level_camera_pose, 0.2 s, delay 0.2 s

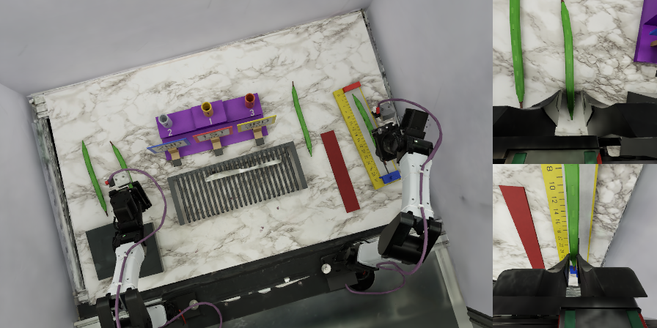R 415 1273 188, -12 95 28, 93 1 36, 15. L -358 1324 55, -27 70 66, 92 -1 38, 41. Camera 1342, 0 99 11, 100 0 0
R604818297488595528593501536015 L411831264473570566592499538041

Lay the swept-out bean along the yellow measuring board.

R605821299487594531593500537000 L411831264473570566592499538042
